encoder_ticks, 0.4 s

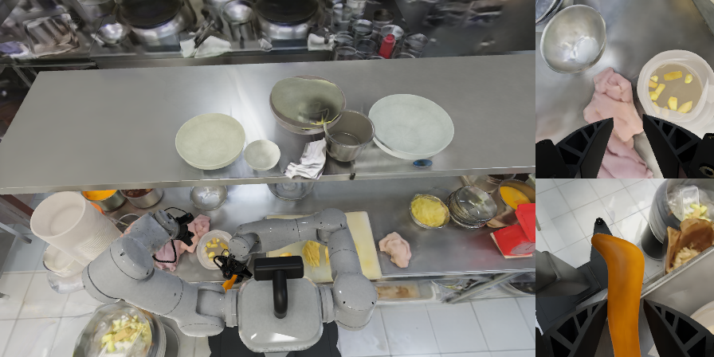R joints -21 -85 -7 -99 9 29 64, 178 173 45, -31 28 -91, 52 85 9, 35. L joints 95 63 -62 -129 -92 1 -19, 334 331 184, 36 -15 -92, -75 -63 -19, 41. Camera -159 28 1310, 54 -2 -84, -4 -100 -1
1804,1080,1974,927,2147,2382,2779,35,3134,2770,1345,579,1000,2065,1828,41

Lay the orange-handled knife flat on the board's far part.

1835,1106,1988,883,2153,2393,2801,0,3134,2770,1345,579,1000,2065,1828,42
